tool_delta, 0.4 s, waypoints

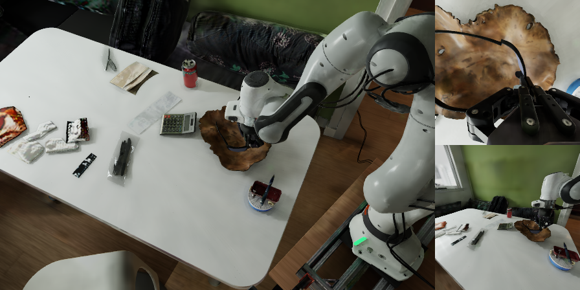R 104 1047 699, 1 100 1, 55 1 -84, 5. Camera 1135, -1 83 55, 100 1 0

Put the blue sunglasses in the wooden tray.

R494499527499499500495
